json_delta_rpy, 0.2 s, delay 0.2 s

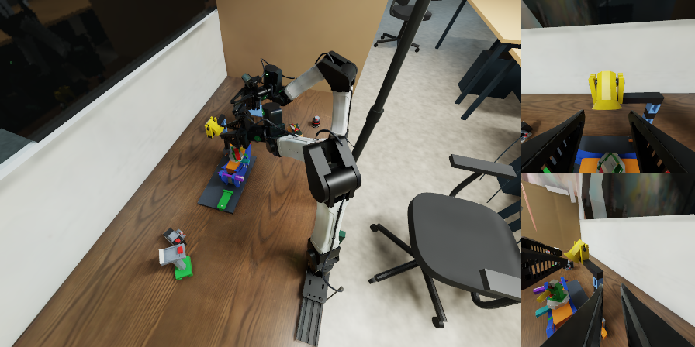R 451 -199 250, 63 77 0, 77 -63 9, 23. L 418 -39 246, 99 3 -16, 2 -100 -4, 57. Camera 117 508 782, 19 -59 -79, -95 -31 0

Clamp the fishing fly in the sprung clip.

{"left": {"position": {"x": -3.7, "y": 0.2, "z": 1.0}}}
